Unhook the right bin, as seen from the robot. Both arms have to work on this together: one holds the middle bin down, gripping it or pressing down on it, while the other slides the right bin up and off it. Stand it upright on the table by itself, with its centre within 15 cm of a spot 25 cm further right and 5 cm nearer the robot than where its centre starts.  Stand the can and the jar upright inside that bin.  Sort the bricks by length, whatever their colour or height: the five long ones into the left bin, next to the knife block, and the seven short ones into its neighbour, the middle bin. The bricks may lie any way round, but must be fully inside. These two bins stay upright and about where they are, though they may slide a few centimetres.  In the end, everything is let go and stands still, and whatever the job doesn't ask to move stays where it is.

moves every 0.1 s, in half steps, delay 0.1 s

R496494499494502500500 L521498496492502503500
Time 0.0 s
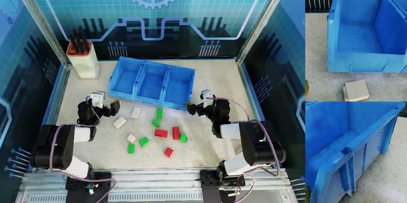C559 R559710382459536584590501544097 L445708380533532589594485470096

R492486499488502497500 L542494493484504509500
R494482500481508499500 L560486490478518517500
R493470506481512499500 L564468497482528523500
R496470509478514502500 L551468501486532531500
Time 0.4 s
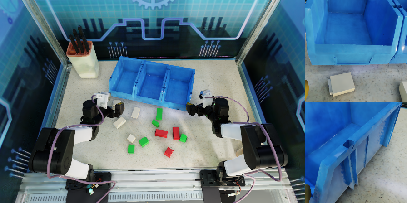C559 R558710381461543581591503542097 L454707379538541583592486464096

R500480504473518502500 L547482495482536534500
R503484503471518502500 L545500490479538537500
R500482500471520502500 L548506489477542536500
R499484502472520500500 L550504488480546535500
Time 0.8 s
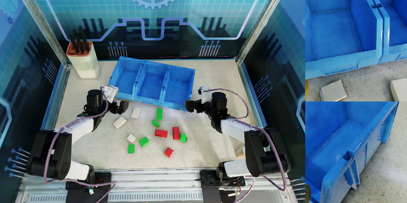C559 R557709382466554577593508535097 L460704381542554573587498451096

R499484502472520500500 L553508485478548534500
R502492501468522498500 L552506482479550532500
R504498500467522497500 L555502481480552529500
R503500499467522497500 L553498480481552527500
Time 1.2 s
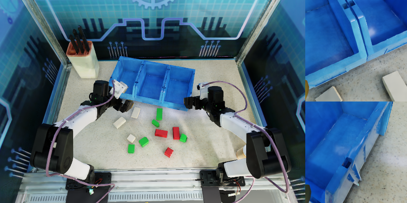C559 R556706383473564572596512526097 L467704382546566559575506434096

R503506497465522495500 L552500478481552527500
R502506494465522495491 L553500476480554524491
R502502494468524494491 L553500476480554522491
R504498495469524492480 L552502473478556522480
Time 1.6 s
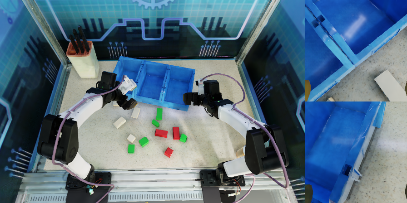C559 R556706384480574565598513515089 L475703383548576544557510419088

R504498495469524492484 L550502471479556520485
R505498493470524490478 L551504469477556519479
R506498491470524490486 L548504465476556516486
R508496490470524490480 L549506464474556516480
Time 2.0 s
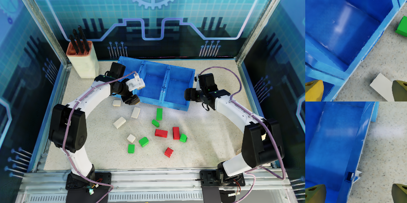C559 R555704385488582557599511504060 L482702384548583527535510407060

R510494491471526491487 L545508462474558516487
R510494491472526489493 L541510462475556514492
R509494488472526489500 L536510463473556513500
R507496488471524486500 L535510467476554512500
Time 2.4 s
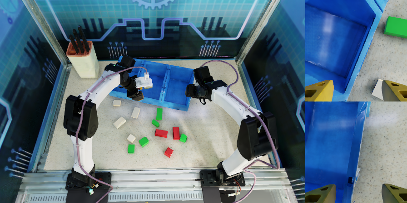C559 R555702387496587549599508493047 L489703386546588511510507401046

R509498484471524486500 L533510470479552509500
R511500483475518486500 L523510464481542505500
R508498486481516488500 L517512464481532503500
R506494491487512490500 L513512467483524500500
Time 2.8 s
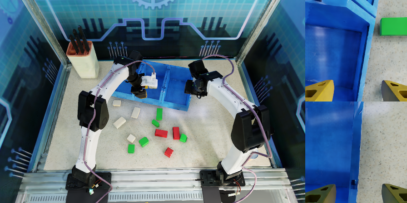C559 R554701387503591540599504484047 L494705387542591501491505401046

R501490498490510494500 L517510474486520499500
R500490500491508494500 L519512475488518497500
R502492501494508493500 L520512478488516497500
R499492502494508493500 L520510478489514496500
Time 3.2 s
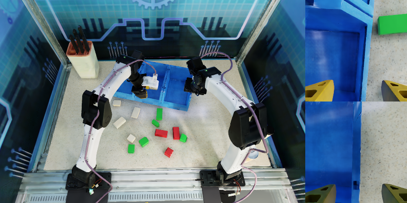C559 R553699389504592539598503481047 L495706388542591498485505401046

R499492502494506493500 L520510482491514496500
R500494500494506493500 L515508478489512496500
R504498495494504493500 L514506475488510497500
R506500491494504493500 L510504474488508497500
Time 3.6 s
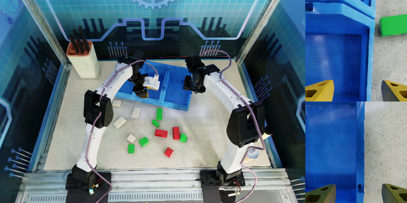C559 R553698390505592539598503479047 L496707389542591498482506402046

R506502491494504493500 L511502472486508497500
R505502493494504493500 L509502473486506497500
R505500493496502494500 L509502473486506497500
R504500495495502496500 L506504474488506497500
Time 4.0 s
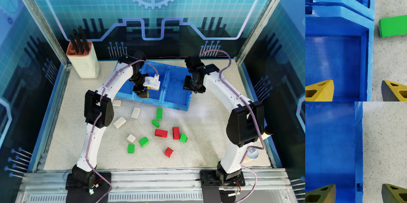C559 R553698390507592538598502478047 L497707388542590496480505402046

R504500495 L506502481492504499500
L503500488
L500500496
hold
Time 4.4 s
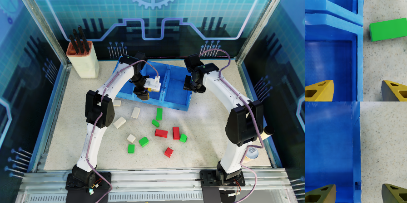C559 R553698389508593536597500478047 L498707385543590491478501402046

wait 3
R492528510504500500500 L506510507505500498500
R486554518506498500500 L513522511509502493500
R488576515506498500500 L512540509509502495500
R492586510 L510544508509502495500
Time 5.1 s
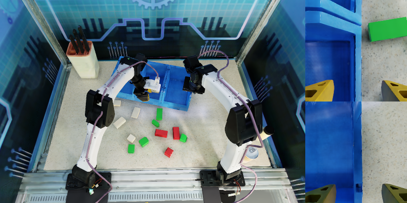C559 R553704389509593535598499478047 L497713384542590489478499402046

R496574509506500502500 L511532511511502494500
R496558511507500503500 L513524511511502494500
R496546511507500503500 L511516511510500496500
R497542507 L510514508509500495500
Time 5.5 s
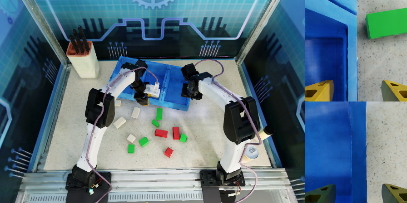C559 R553714388510594534598498478047 L497720384542590488478498403046

R499530504504500501500 L509508506508500497500
R500520504 L507502505506500496500
R499512504 L508494507508500497500
R499512504 L507494505508500497500
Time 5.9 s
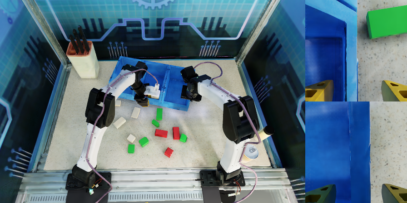C559 R553716388510593534598498478047 L497722384542590488478498403046

R499512502 L507494505508500497500
R499512502 L507492505508500497500
R501500503504500501460 L503488508507500499460
R500486504505500504460 L501486509506500500460
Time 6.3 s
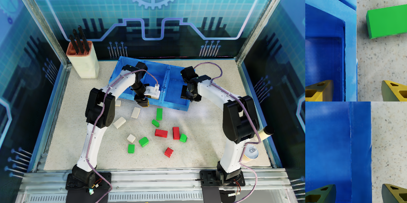C559 R553717388509593534598498478027 L498723384542590489477498403024

R500482506505500504474 L499486508504498500476
R502482505504500501490 L497488503502498501487
R503484503504500501490 L497488503502498501487
R504486501502500501490 L499486504502498501487
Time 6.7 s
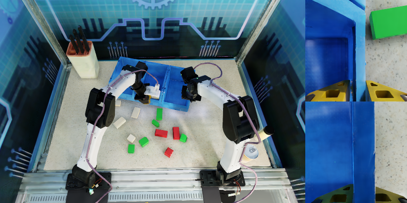C559 R553717388509593535598499478011 L498722384543590490477500403013

R505470493500500500490 L501496503
R507452488499500497490 L504504501503500497490
R508432486 L504506500
R508412486 L503506499503498499490
R508396486499500497490 L503506499
R509386484 L501506498
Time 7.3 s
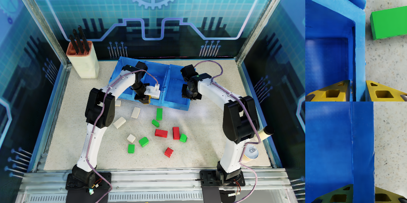C559 R553712388510594533597498478011 L498722385544589490477501403013

R509388482 L499504497
R509396482498500499490 L496504499
R509398482 L496502499499498504490
R509398482 L496500500
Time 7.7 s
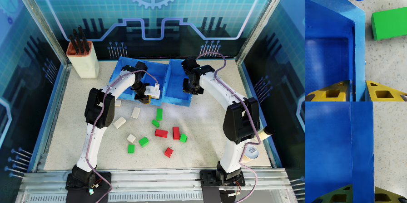C559 R552700389510594533597497478011 L498722385544589491477501403013

R510422480 L494500500
R508434486500500500491 L496500500
R506440491504500501490 L496500500
R501438503507500503490 L496500500
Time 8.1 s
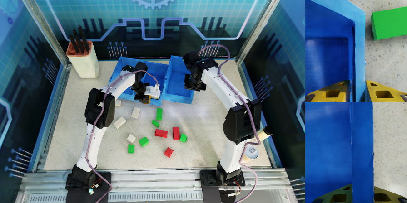C559 R553693387511595530597496478011 L498722385544590491477501403013

R499440508511500504490 L496500500
R499448508509500504490 L496500500
R499454508509500504490 L496500500
R499454508509500504490 L496500500
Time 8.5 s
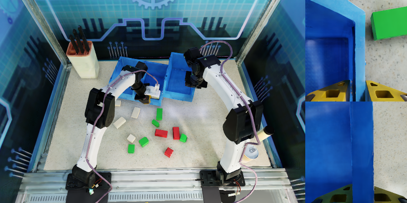C559 R553688388510594532597497478011 L498722385543590491477501403013

R498456510509500504491 L496500500
R498458510509500504491
R499464508507500503490
R500470506507500503490
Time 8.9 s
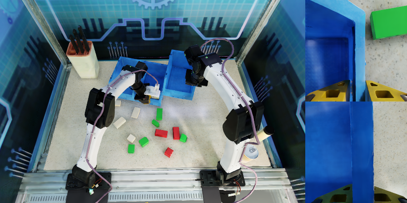C559 R553686388510594534597498478011 L498722384543590490477501403013

R500474506507500503491
R500474506507500503490
R500474506507500503491
R500474506507500503491
R500476506507500503491
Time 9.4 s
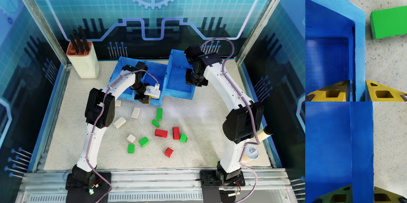C559 R553685389510594534597498478011 L498722384543590490477501403013

R500478504506500502491
R501484503
R502488501
R503494499
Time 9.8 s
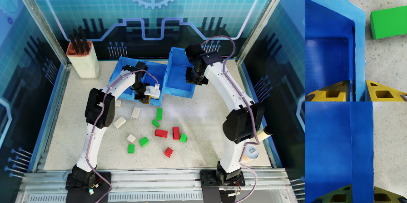C559 R552683389509593536597499478011 L498722384543590490477500403013

R501496498
R501496498
R501496498
R501496498
R501496498
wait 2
R499496497
R499496497
hold
R524492499505500504491 L499500502502500501540
R548488500508500507490 L499500504502500501540
R569492495508500507490 L494490493499500504536
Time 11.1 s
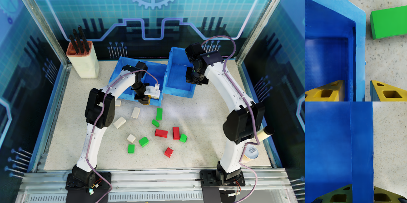C559 R555683388509593535598499478011 L498722384542590490479500402051

R577496501509500506490 L491478484494502504509
R569506504507498505490 L490458481494504504500
R560514507505494504491 L490440481494504504500
R560520507504494506491 L491440484492504503500
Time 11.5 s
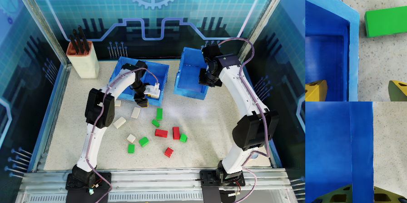C559 R569682385510593536597499475011 L497718383541591488480496402060

R562518507504494506491 L490448481489504506500
R564516508506494507491 L501446481494506509500
R560516511509492506491 L513446477498508510500
R560520511509492506491 L529450466508506512500
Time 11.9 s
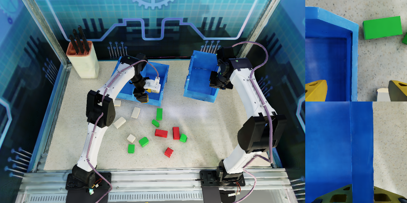C559 R582684383511593534596498474011 L497706384539591488480496402060

R558522510509490506491 L542456454515506510500
R559524513509490506491 L541478435511504515500
R559526515510490506491 L536470430514502514500
R558530517511492504491 L536466441521500513500
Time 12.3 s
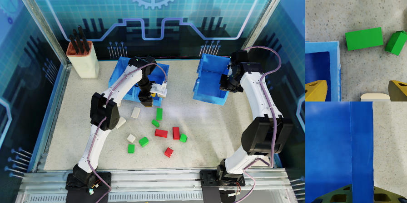C559 R594688381511594534597498474011 L503707372528595485478491403060

R558532517511492504491 L535472445521500513500
R555538518513490505491 L534480447521500513500
R556542520513490505491 L534488447521500513500
R551554523511490504491 L532490446521498513500
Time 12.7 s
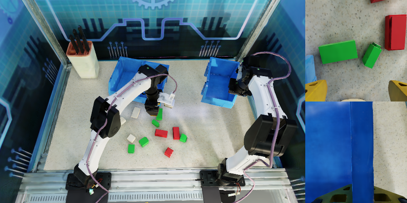C559 R605694380511594534596498474011 L508707360517598487478490403060

R546564525509490504491 L534490447522498511500
R538566528511490504491 L535490449523498507500
R535570527509490504491 L534492453523496507500
R525574525509492506491 L533498461524496505500
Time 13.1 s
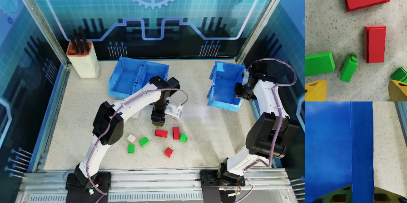C559 R613700379512592536597497475011 L513710348506599490479491403060

R514574525506492507491 L531500471523496501500
R506570522503492508491 L526500483522498498500
R501562520503494508491 L518498492519500495500
R497554518503494508491 L514496501517500494500
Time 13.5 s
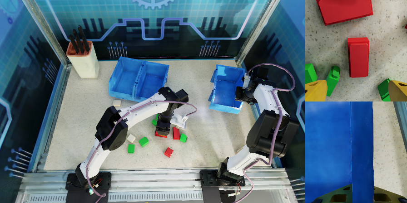C559 R616706380513592537597496477011 L516714341500600494481494402060

R497550514501496509491 L510496502514502493500
R495548513500496511491 L510494502514502493500
R496548511500496511491 L511496500512504492500
R494550509498498510491 L511494500512506492500
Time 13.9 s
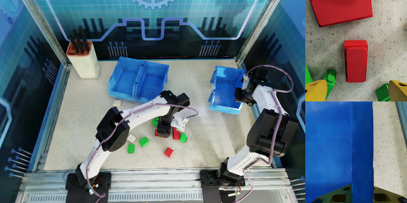C559 R616708380513592537597496477011 L516717340498600495483494402060

R493550506498498510491 L513494501510506491500
R493550508498498510490 L511494500510506491500
R493546508498498510491 L512490503510506491500
R494542510500498511491 L511488504510506491500
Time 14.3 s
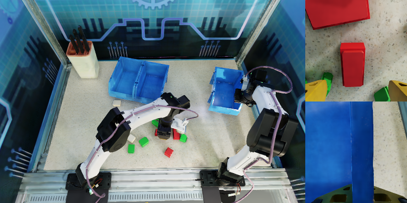C559 R616709379512592536597496477011 L516719339497600495483494402060

R494540510500498511490 L512484507511506489500
R494540510500498511491 L510484506511506489500
R494540510500498511490 L510484506510506491500
R493536506499498508490 L510482506510506491500
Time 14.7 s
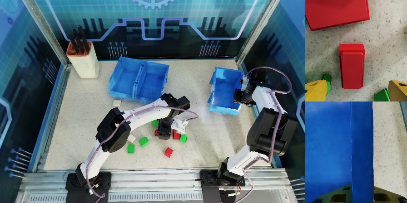C559 R616712380511593536597498478011 L516719339498600496483496402060

R496520505500498506490 L510482506507506492500
R498502506 L505488504504504495500
R500496506
R500496504 L498504499
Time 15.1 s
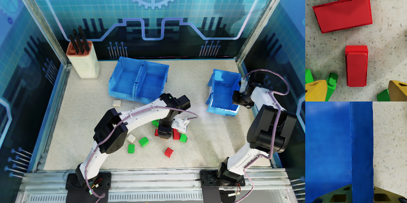C559 R615715380508593536598500478011 L517716340502600500482500402060

L496504499
L498504499
L498504499
hold
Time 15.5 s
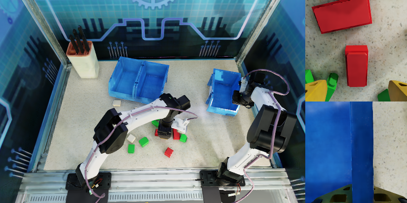C559 R615715380508593536598501478011 L517716340502600500481500402060

hold
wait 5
R501506498500500500536 L501530509502498501500
R500516496497500501536 L501558520503496499500
R499514493495500502526 L499580519
